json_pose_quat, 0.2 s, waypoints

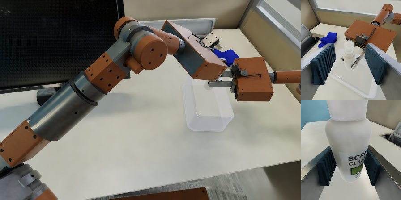R 562 -181 153, 31 90 -32, 94 -33 -1, 35. L 544 -137 267, 29 -83 -48, -94 -33 1, 42. Camera 215 101 565, 56 -11 -82, -12 -99 5
{"right": {"position": [0.562, -0.181, 0.153], "rotation": [0.342, -0.665, -0.465, -0.474], "gripper": 0.035}, "left": {"position": [0.544, -0.137, 0.267], "rotation": [0.296, 0.704, -0.495, 0.414], "gripper": 0.042}}

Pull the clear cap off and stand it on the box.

{"right": {"gripper": 0.024}, "left": {"position": [0.552, -0.148, 0.255], "rotation": [0.294, 0.705, -0.495, 0.414], "gripper": 0.043}}
